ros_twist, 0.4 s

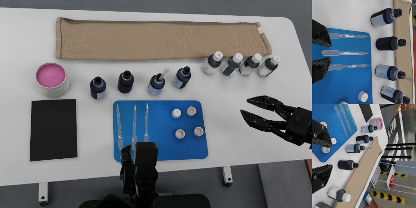R 404 -195 184, 57 68 -47, 76 -64 0, 36. L 328 105 48, 70 -5 -71, -7 -100 0, 22. Camera 147 209 855, 36 -20 -91, -8 -98 18

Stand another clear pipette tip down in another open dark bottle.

right_twist: {linear: {x: -0.001, y: -0.002, z: -0.001}, angular: {x: -0.01, y: 0.00, z: 0.00}}
right_gripper: {position: 0.036}
left_twist: {linear: {x: 0.003, y: 0.000, z: -0.009}, angular: {x: -0.01, y: 0.00, z: 0.00}}
left_gripper: {position: 0.022}
